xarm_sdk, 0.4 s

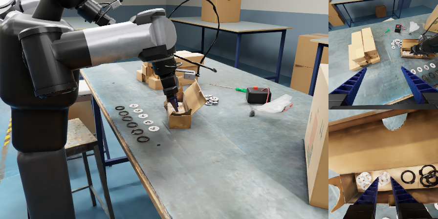R 451 26 20, 36 -5 -93, -44 -89 -11, 37. L 340 323 258, 78 -21 -59, -26 -97 -1, 103. Camera -2 -926 439, 36 86 -38, 92 -39 -1
right.set_servo_cartesian([450.9, 26.5, 20.5, -173.0, -19.9, -28.5])
right.set_gripper_position(300)
left.set_servo_cartesian([340.3, 322.8, 258.4, -179.2, -53.8, -15.8])
left.set_gripper_position(850)

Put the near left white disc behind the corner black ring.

right.set_servo_cartesian([439.6, 26.2, 78.8, -173.8, -19.7, -28.2])
right.set_gripper_position(215)
